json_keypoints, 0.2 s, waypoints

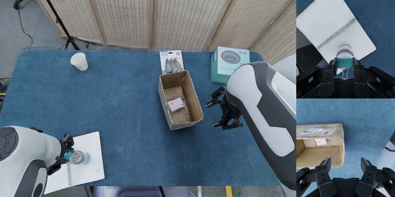R 432 -277 260, -6 33 -94, -98 -19 0, 60. L 303 243 185, -1 1 -100, 92 -40 -1, 29. Camera 267 -33 863, 35 -2 -94, -1 -100 2
{"right": {"points": [439.6, -316.7, 372.5, 471.3, -269.3, 259.5, 392.4, -284.2, 259.7]}, "left": {"points": [304.3, 242.2, 305.2, 325.6, 233.3, 184.9, 280.9, 252.8, 185.4]}}

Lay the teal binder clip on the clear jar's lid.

{"right": {"points": [439.5, -317.0, 372.5, 471.4, -269.4, 259.7, 392.5, -284.0, 259.8]}, "left": {"points": [301.6, 239.8, 288.0, 310.8, 236.0, 168.0, 292.6, 244.2, 168.0]}}
